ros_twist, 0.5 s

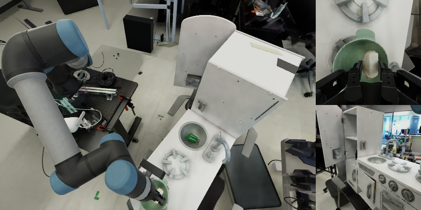R 771 -321 102, 34 0 -94, 93 -14 34, 30. Camera 782 -325 802, -21 47 -86, 91 41 0

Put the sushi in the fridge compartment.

twist: {linear: {x: -0.059, y: 0.270, z: -0.008}, angular: {x: 0.49, y: -0.21, z: -0.74}}
gripper: {position: 0.000}
